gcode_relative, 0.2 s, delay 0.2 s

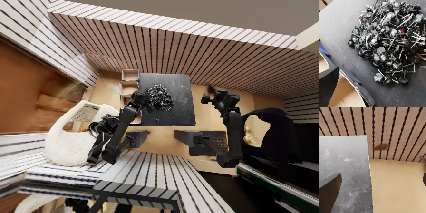R 353 -318 291, 78 -2 -63, -3 -100 0, 86. L 324 166 226, 54 -25 -80, -62 -76 -18, 85. Camera 117 91 904, 23 -4 -97, 0 -100 4

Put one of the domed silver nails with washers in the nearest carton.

T2 G91 G1 X-32.8 Y-32.8 Z-16.5 A4.8 B1.6 C-13.3 S84.9
